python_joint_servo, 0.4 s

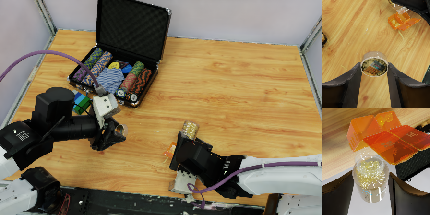R joints 69 78 22 4 27 -112, 210 -70 62, 63 35 -69, -1 90 44, 50. L joints -30 38 25 -20 26 16, 175 125 145, 43 -76 -48, -87 -49 0, 39. Camera -110 -17 719, 55 5 -84, 10 -99 0
right.servo_j([1.198, 1.366, 0.393, 0.073, 0.472, -1.957])
right.gripper.move(0.050)
left.servo_j([-0.524, 0.665, 0.445, -0.344, 0.459, 0.274])
left.gripper.move(0.039)

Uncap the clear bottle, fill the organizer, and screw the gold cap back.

right.servo_j([1.154, 1.346, 0.254, 0.432, 0.386, -2.061])
right.gripper.move(0.007)
left.gripper.move(0.000)
